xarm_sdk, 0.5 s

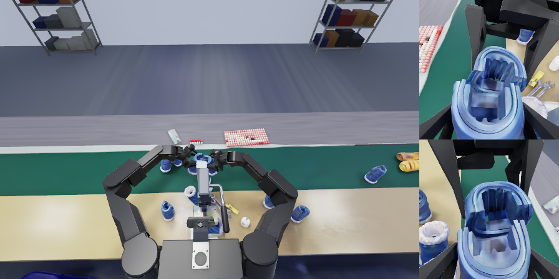R 508 -30 281, 19 87 -46, 98 -16 10, 63. L 521 25 289, 6 -85 -52, -100 -6 -2, 66. Camera -115 -26 1227, 64 -2 -77, -3 -100 0
right.set_servo_cartesian([508.4, -30.0, 280.5, 167.4, -61.7, 91.8])
right.set_gripper_position(536)
left.set_servo_cartesian([520.6, 24.9, 289.1, -178.2, -58.7, -88.2])
left.set_gripper_position(565)

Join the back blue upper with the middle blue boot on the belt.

right.set_servo_cartesian([507.2, -16.5, 281.0, 166.1, -61.9, 93.1])
right.set_gripper_position(188)
left.set_servo_cartesian([522.4, 13.6, 287.3, -178.9, -58.6, -87.6])
left.set_gripper_position(220)
